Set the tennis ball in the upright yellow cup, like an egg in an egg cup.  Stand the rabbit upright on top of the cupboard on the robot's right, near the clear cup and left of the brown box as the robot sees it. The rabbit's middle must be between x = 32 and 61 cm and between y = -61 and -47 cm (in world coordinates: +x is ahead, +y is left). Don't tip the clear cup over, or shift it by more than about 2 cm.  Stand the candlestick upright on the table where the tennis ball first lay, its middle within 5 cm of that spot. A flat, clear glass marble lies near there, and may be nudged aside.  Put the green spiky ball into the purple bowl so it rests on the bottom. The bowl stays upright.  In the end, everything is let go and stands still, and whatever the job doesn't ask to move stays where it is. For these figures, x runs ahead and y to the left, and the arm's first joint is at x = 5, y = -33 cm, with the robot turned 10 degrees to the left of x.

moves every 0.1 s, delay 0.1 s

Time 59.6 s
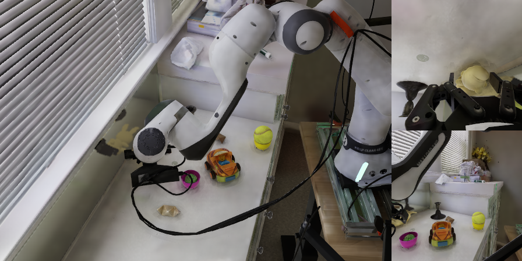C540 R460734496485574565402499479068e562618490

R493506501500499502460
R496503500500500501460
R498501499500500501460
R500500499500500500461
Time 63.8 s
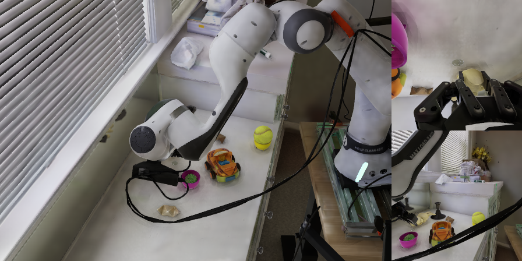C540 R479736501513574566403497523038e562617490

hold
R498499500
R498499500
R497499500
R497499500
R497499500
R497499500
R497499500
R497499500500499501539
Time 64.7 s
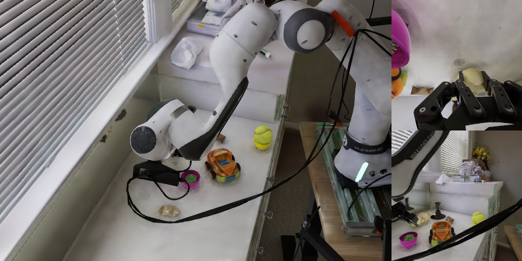C540 R479736501513574566403498522038e562616490

R497498499500499501539
R497498499500499501539
R498498499500499501531
R499487491500499501522
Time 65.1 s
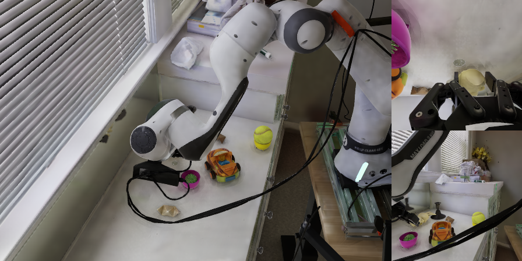C540 R479736500513574566403497522064e563616490

R501476483500499500513
R506468483495501503500
R512464487489503505500
R517467499483504507500
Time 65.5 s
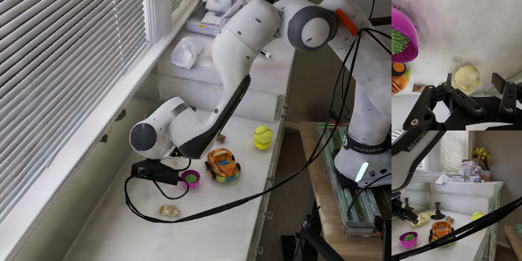C540 R478730495511577563403495522078e566612491

R519471509479505510500
R520474517477505511500
R520476519476506511500
R519476516476505511510
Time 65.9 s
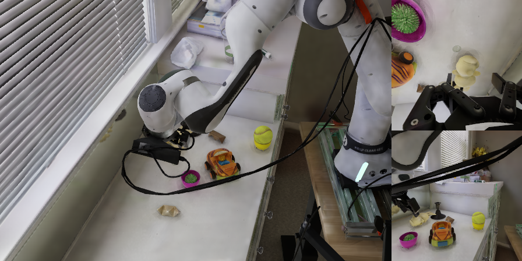C540 R480721499504590544405490529078e576600497

R518476513476505511510
R516477512476505511507
R515478512477505511500
R516485513478505511500
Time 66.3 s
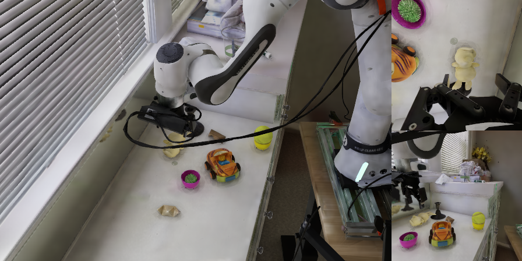C540 R482714504495598520408488537088e588591503

R516492513480504510500
R515498510484503508500
R513503506488502506500
R511506501491502504500
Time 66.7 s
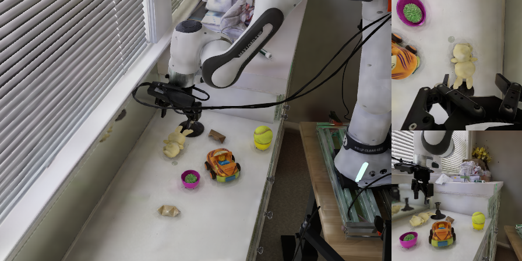C540 R484712509486599503411486543088e595588505

R508508497493501503500
R507508497494501502500
R506508497494501502500
R505507498494501502500
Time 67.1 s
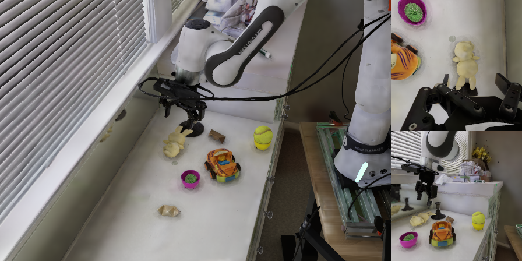C540 R487715511482598496412486545088e596587506

R504506498495501501500
R503504497496500501500
R501502495
R500502493
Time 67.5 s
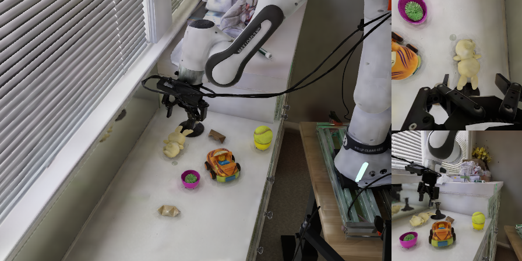C540 R488716512481598494413486546088e597587507

R500501493
R500501493
R500501495
R500501497
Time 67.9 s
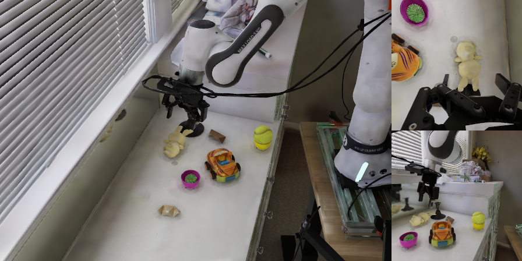C540 R488716511481598492412486546088e597587507

hold
hold
hold
hold
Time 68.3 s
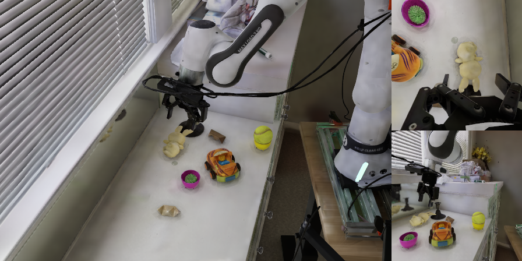C540 R488716510481598492412487546088e597587508

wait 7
R496511500
R493523500499499500500
R491532501499498501500
R489536502499497501500
R490528503
R489524504501497500500
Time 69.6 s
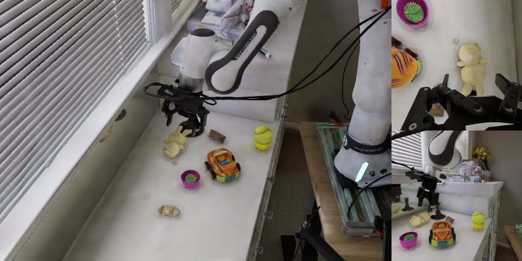C540 R487724510480597489412487546088e593590511

R489519504501497500500
R490515504501497501500
R491514504501497501500
R492513504
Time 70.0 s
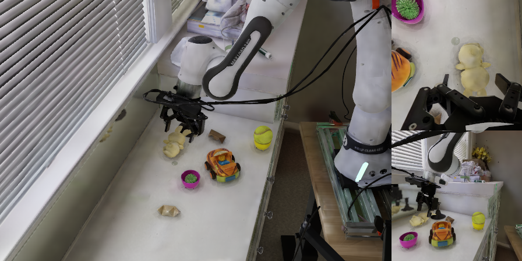C540 R485730510480597487411487545088e588594514

R493512504
R493510504
R493510503503499500500
R494510503503499500500
